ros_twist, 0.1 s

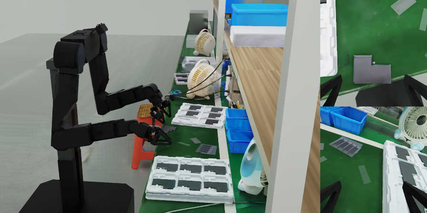R 445 -239 83, 93 -2 -38, 10 -95 30, 99. L 402 74 65, 49 -13 -86, -23 -97 2, 99. Camera 579 -1760 805, -11 93 -34, 99 11 0

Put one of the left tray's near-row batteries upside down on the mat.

right_twist: {linear: {x: 0.000, y: 0.000, z: 0.000}, angular: {x: 0.00, y: 0.00, z: 0.00}}
right_gripper: {position: 0.099}
left_twist: {linear: {x: 0.006, y: 0.000, z: -0.022}, angular: {x: 0.00, y: 0.00, z: 0.00}}
left_gripper: {position: 0.099}
